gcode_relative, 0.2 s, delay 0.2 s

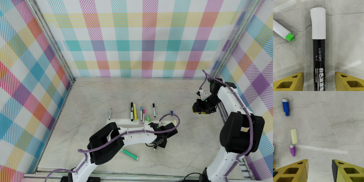R 368 -331 127, 8 26 -96, 1 -97 -26, 28. L 240 -100 15, 30 -12 -95, -39 -92 -1, 37. Camera -80 4 868, 63 3 -77, 3 -100 -2

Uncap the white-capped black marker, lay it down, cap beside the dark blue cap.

T1 G91 G1 X0.2 Y-1.0 Z-1.0 A0.0 B0.1 C0.0 S28.5
T2 G91 G1 X0.4 Y0.6 Z-0.8 A0.1 B-0.1 C-0.3 S37.6
